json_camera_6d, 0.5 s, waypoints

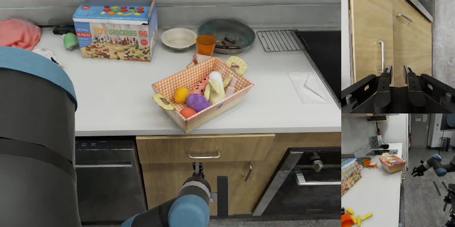R 87 196 769, 19 -1 98, 1 100 1, 24. Camera 822, 0 -67 -74
{"arm": {"position": [0.087, 0.196, 0.769], "rotation": [0.983, -0.009, -0.185, 0.012, 1.000, 0.011], "gripper": 0.024}}

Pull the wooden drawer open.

{"arm": {"position": [0.093, 0.150, 0.847], "rotation": [0.982, -0.014, -0.188, 0.016, 1.000, 0.009], "gripper": 0.024}}
